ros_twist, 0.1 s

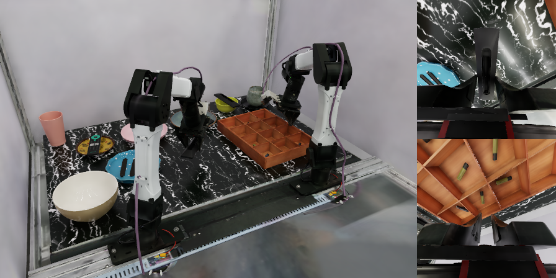R 302 -407 89, 16 15 -98, 90 -42 8, 22. L 287 37 95, 28 -26 -92, -67 -74 1, 44. Camera -633 421 705, 78 -37 -51, -44 -90 0

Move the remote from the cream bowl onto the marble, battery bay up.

right_twist: {linear: {x: -0.001, y: -0.004, z: 0.007}, angular: {x: 0.00, y: 0.00, z: 0.00}}
right_gripper: {position: 0.022}
left_twist: {linear: {x: 0.005, y: -0.004, z: -0.074}, angular: {x: 0.02, y: 0.03, z: -0.16}}
left_gripper: {position: 0.028}
